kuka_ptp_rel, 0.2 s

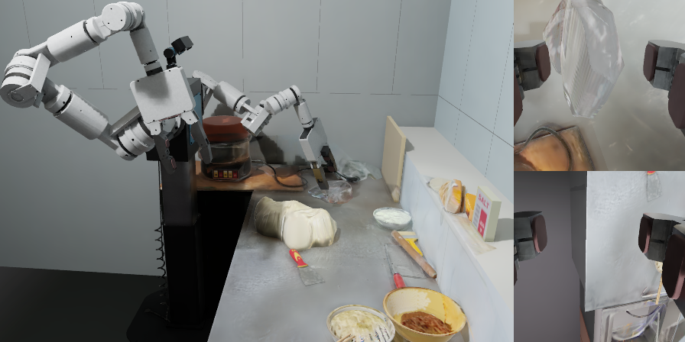R joints 127 59 80 100 -32 96 -95, 185 -506 420, 31 1 -95, 95 0 31, 101. L joints -152 -113 154 -63 -21 115 -40, 643 141 145, 35 28 -89, -35 -85 -40, 102. Camera 520 -1774 871, -10 93 -34, 99 10 0

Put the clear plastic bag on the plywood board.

L: PTP_REL {A1 1.36, A2 -0.51, A3 -1.45, A4 0.75, A5 2.84, A6 -0.11, A7 1.41}
